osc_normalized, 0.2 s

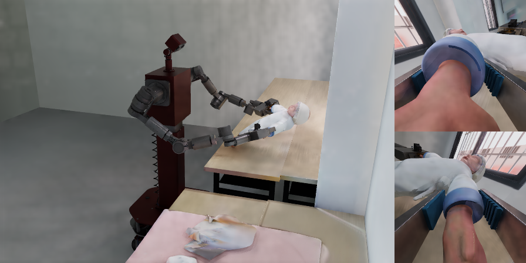R 593 -78 186, 52 86 0, 77 -47 43, 47. L 584 248 198, 64 -76 8, -68 -61 -40, 58. Base. Camera 875 -2039 888, -31 89 -34, 94 33 0

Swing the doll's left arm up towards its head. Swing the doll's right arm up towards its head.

[0.002, -0.002, -0.012, 0.004, 0.011, -0.001, 0.87, 0.003, 0.005, -0.007, -0.001, 0.002, 0.005, 0.50, 0.000, 0.000, 0.000]
